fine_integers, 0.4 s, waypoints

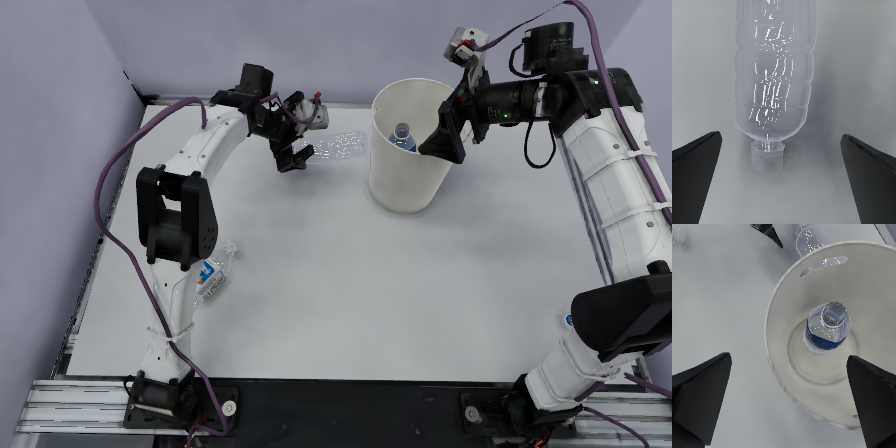R 424 -132 300, 36 78 -51, 90 -43 -2, 93. L 559 120 75, 29 -64 -71, -96 -21 -21, 93. Camera -27 29 799, 47 0 -88, 2 -100 1
42382,-13169,30012,-19908,-12399,-11164,9259,55897,11986,7531,19907,-17412,9962,9256

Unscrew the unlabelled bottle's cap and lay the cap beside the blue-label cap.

42386,-13185,29995,-19911,-12398,-11161,9320,55865,11379,8714,19393,-17597,10343,9299
